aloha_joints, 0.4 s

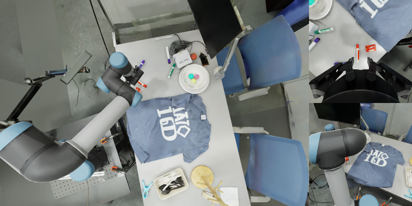R joints -146 -67 100 -123 -99 89, 444 409 159, 9 -13 -99, -83 -56 0, 46. Camera 492 162 1084, 2 6 -100, 94 -35 0
[-2.556, -1.169, 1.741, -2.145, -1.729, 1.561, 0.54]

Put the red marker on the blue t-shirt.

[-2.508, -1.044, 1.704, -2.224, -1.746, 1.593, 0.54]
